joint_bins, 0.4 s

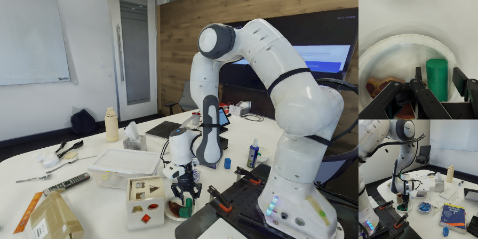R joints -2 47 4 -138 -59 171 -65, 334 79 25, -16 -9 -98, -80 -57 18, 46. Camera -99 561 659, 68 -64 -34, -67 -74 3

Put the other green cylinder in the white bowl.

128 128 128 128 128 128 128 135
